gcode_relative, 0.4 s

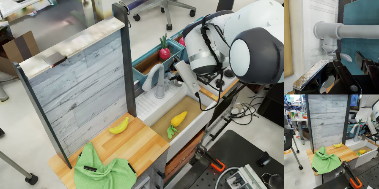R 697 -339 104, 67 17 -72, 72 10 69, 34. Camera 182 290 910, 48 -43 -76, -67 -74 0

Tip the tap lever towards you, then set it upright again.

G91 G1 X-16.1 Y-1.6 Z-6.0 A0.1 B-0.1 C0.1 S33.5
